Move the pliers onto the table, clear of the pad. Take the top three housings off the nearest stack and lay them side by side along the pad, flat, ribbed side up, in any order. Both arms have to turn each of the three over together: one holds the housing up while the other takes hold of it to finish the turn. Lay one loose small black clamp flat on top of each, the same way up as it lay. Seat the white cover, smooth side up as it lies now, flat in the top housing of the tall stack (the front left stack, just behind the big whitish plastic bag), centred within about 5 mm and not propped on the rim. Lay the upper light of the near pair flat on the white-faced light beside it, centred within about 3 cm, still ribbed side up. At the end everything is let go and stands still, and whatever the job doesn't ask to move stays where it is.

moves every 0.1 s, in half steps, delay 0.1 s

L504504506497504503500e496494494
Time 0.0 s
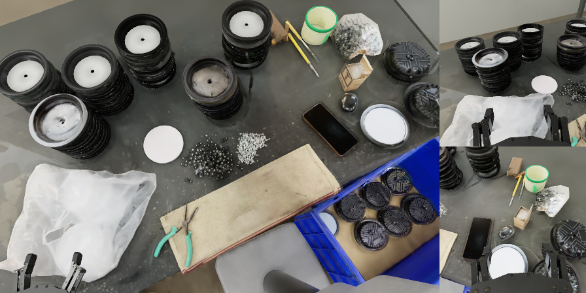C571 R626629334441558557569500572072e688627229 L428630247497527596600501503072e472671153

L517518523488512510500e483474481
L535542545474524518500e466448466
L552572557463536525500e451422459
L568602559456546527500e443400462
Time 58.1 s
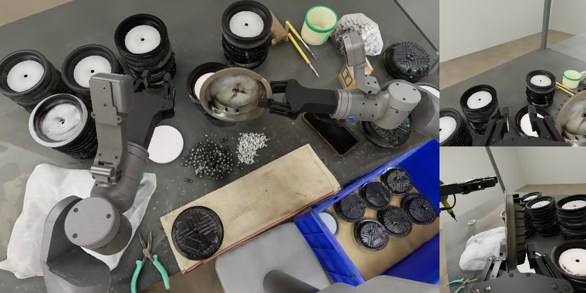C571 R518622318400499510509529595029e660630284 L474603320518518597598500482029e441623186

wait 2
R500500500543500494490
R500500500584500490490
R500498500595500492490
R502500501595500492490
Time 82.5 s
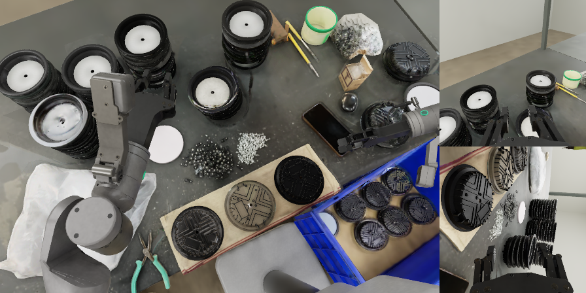C571 R570659305409538483463408493062e681616259 L475603320517518597598500482029e441619184

R426418505488508532500e487490525
R417400506484510537500e482490532
R413392506479510541500e478494537
R414384509473512544500e474500542
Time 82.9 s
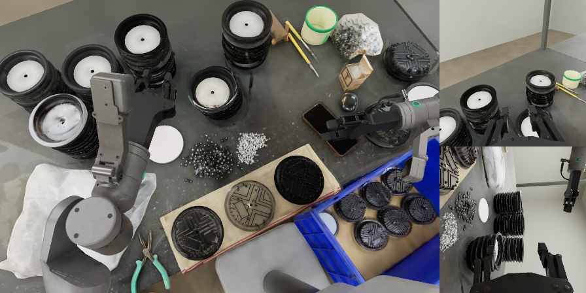C571 R555639307401512488488401504062e678615265 L475603320517518597598500482029e441619184

R418386515466514545500e472506543
R427388520461516548500e466510545
R436402530456518544500e465516545
R446420538451518542500e463524544
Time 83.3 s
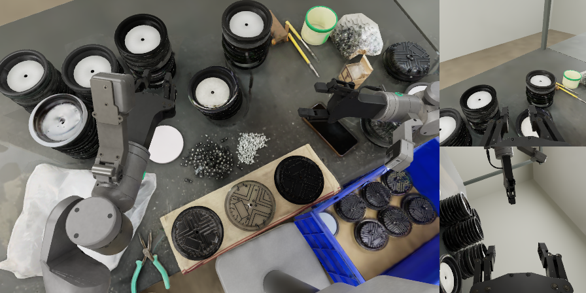C571 R539612313403475502524407528062e672616274 L475603320517518597598500482029e441619184

R454440543446520538500e460532541
R463468548442520532500e461538537
R470490548441520527500e460544532
R475518546441518521500e461550526
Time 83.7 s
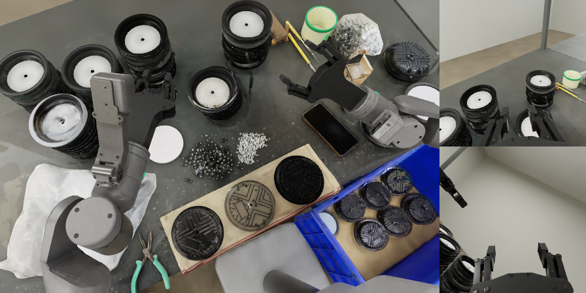C571 R530600325416457532553434553062e664622282 L475603320517518597598500482029e441619184

R477538539441516515500e465552519
R482552532443514509500e467552514
R485560518447510506500e471550509
R488564510452508502500e475546504
